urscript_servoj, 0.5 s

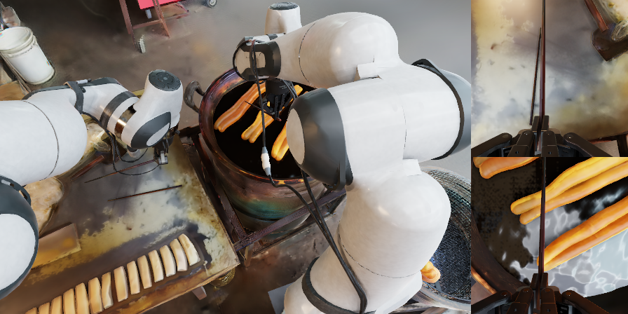R joints 4 12 -14 -115 1 121 -20, 550 -352 236, -11 -2 -99, 15 -99 0, 7. L joints 17 18 -44 -121 38 129 -142, 535 52 198, 14 25 -96, 99 -1 14, 7. Camera -7 -26 965, 51 -17 -84, -32 -95 0
servoj([0.0664, 0.2178, -0.2459, -2.0144, 0.0223, 2.1071, -0.3464]) # right
rq_move(235) # right
servoj([0.2884, 0.3212, -0.7719, -2.1201, 0.6601, 2.2537, -2.4853]) # left
rq_move(235) # left

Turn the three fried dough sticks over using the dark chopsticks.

rq_move(255) # right
servoj([0.0758, 0.8078, -0.5310, -1.7565, 0.8617, 2.1568, -2.4974]) # left
rq_move(255) # left
